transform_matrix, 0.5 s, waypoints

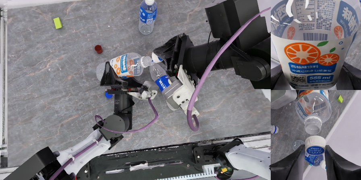R 315 -76 308, 10 74 -66, 47 55 69, 29. L 343 45 192, 98 -14 14, 1 -67 -74, 53. Camera 166 5 726, 17 -2 -98, -12 -99 0
right matrix: -0.877 0.469 0.105 0.315 0.383 0.551 0.742 -0.076 0.290 0.691 -0.662 0.308; gripper: 0.029
left matrix: -0.197 0.008 0.980 0.343 -0.726 -0.673 -0.140 0.045 0.659 -0.740 0.138 0.192; gripper: 0.053

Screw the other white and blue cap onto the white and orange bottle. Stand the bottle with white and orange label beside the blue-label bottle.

right matrix: -0.872 0.475 0.119 0.317 0.397 0.545 0.739 -0.074 0.286 0.691 -0.664 0.297; gripper: 0.023
left matrix: -0.197 0.008 0.980 0.343 -0.725 -0.674 -0.140 0.045 0.660 -0.739 0.138 0.192; gripper: 0.039
